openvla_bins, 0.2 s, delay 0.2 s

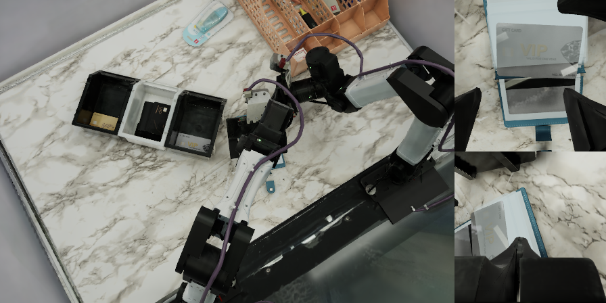R 103 -107 1093, -93 20 32, 8 -72 69, 0. L 71 -22 1056, -7 -27 96, 99 -13 4, 87. Camera 1062, 0 -25 -97

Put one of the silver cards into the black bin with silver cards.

128 128 128 128 128 128 0 128 128 128 128 128 127 255
